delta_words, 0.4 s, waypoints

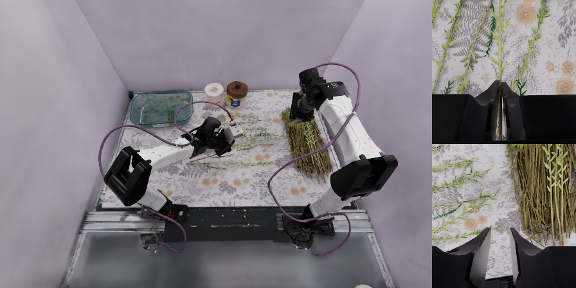R 313 622 492, 9 86 49, 98 1 -21, 25. L 44 746 423, 74 61 28, 35 1 -94, 5. Camera 850, -2 86 52, 100 3 0

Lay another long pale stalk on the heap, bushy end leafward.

R left 115 down 34 near 22 tipnear 7 cw 8 tipleft 1 open 1 L right 42 up 54 near 30 tipaway 2 ccw 35 tipright 1 close 5
